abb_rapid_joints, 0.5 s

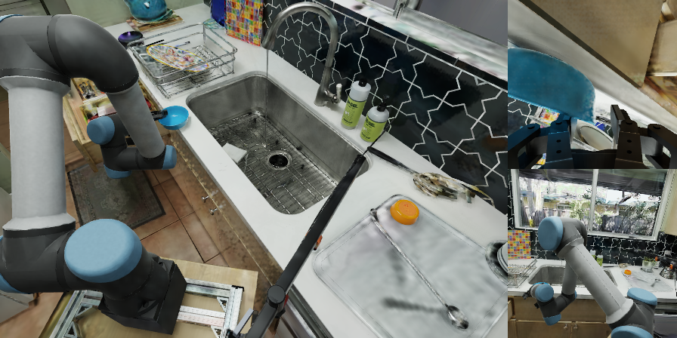R joints -169 -40 122 -233 -111 -189, 605 169 38, 87 -19 -46, 4 95 -31, 34. Camera -179 -315 734, 63 10 -77, 15 -99 0
MoveAbsJ [-168.7,-39.7,122.3,-233.4,-110.6,-189.0], vmax, fine, tool0;
g_MoveTo 34.0;

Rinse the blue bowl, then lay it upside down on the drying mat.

MoveAbsJ [-169.0,-39.9,122.4,-233.3,-110.2,-188.9], vmax, fine, tool0;
g_MoveTo 0.1;
